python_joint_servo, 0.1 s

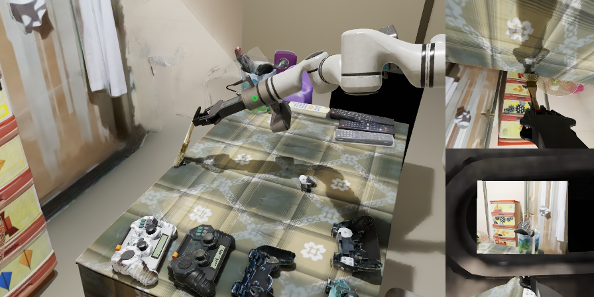R joints -9 121 -57 -103 -103 -59 117, 433 -318 145, 92 27 -27, 28 -96 0, 66. L joints -80 -96 152 57 158 62 -107, 638 147 139, 85 20 -48, -25 97 -4, 19. Camera 146 961 634, 39 -76 -52, -89 -46 0
right.servo_j([-0.152, 2.103, -0.989, -1.800, -1.794, -1.024, 2.043])
right.gripper.move(0.066)
left.servo_j([-1.392, -1.679, 2.658, 0.986, 2.750, 1.090, -1.861])
left.gripper.move(0.019)

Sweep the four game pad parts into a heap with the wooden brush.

left.servo_j([-1.382, -1.648, 2.650, 1.091, 2.728, 1.164, -1.875])
left.gripper.move(0.000)
